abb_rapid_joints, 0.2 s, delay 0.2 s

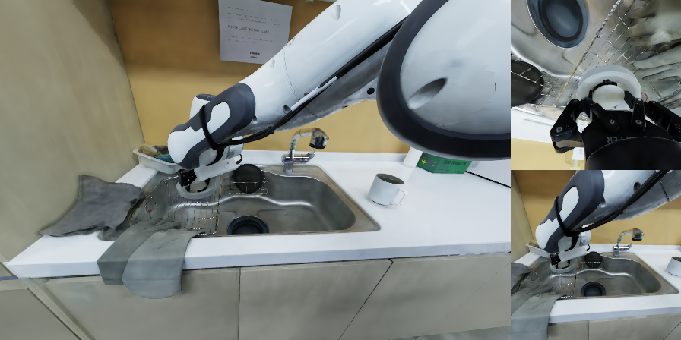R joints 33 51 4 -71 -3 144 0, 678 497 312, 26 22 -94, -60 80 2, 74. Camera 125 363 662, 88 -14 -45, -13 -99 6
MoveAbsJ [32.8,51.4,4.4,-71.3,-3.0,144.0,-0.5], vmax, fine, tool0;
g_MoveTo 74.0;

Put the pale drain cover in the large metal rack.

MoveAbsJ [35.7,64.6,2.6,-57.4,-4.4,144.2,1.6], vmax, fine, tool0;
g_MoveTo 33.6;
